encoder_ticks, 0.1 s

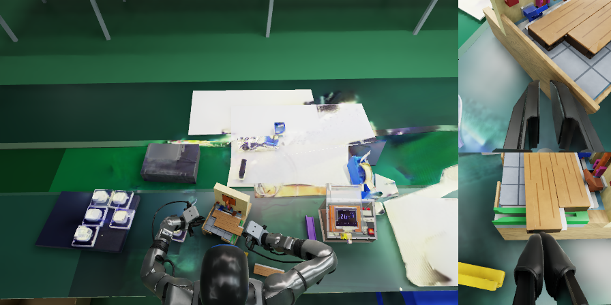R joints -66 -74 95 -19 62 -3 4, 251 -62 81, 36 73 -58, 90 -44 1, 0. L joints -36 47 -26 20 -24 12 -53, 322 112 72, 34 -75 -57, -91 -42 0, 10. Camera -97 -6 1178, 57 0 -82, -1 -100 -1
1294,1202,3132,1837,2749,2013,2097,0,1636,2584,1750,2279,1778,2182,1444,10

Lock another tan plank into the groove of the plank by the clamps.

1273,1252,3118,1853,2780,2046,2075,0,1636,2584,1750,2279,1778,2182,1444,9
